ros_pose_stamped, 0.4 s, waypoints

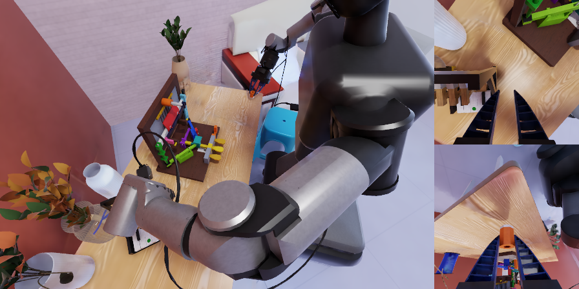R 212 -455 56, 27 42 -87, -84 54 0, 27. L 468 305 136, 12 -30 -95, -78 -62 10, 27. Camera 220 458 796, 13 -55 -83, -97 -22 -1
right_pose: {position: {x: 0.2118, y: -0.4553, z: 0.0564}, orientation: {x: -0.462, y: 0.848, z: 0.123, w: 0.228}}
right_gripper: {position: 0.0267}
left_pose: {position: {x: 0.4684, y: 0.3046, z: 0.1358}, orientation: {x: 0.892, y: -0.420, z: 0.121, w: 0.113}}
left_gripper: {position: 0.0273}

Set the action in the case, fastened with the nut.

right_pose: {position: {x: 0.2116, y: -0.4553, z: 0.0563}, orientation: {x: -0.462, y: 0.848, z: 0.123, w: 0.229}}
right_gripper: {position: 0.0000}
left_pose: {position: {x: 0.4852, y: 0.3355, z: 0.1478}, orientation: {x: 0.892, y: -0.434, z: 0.117, w: 0.056}}
left_gripper: {position: 0.0271}
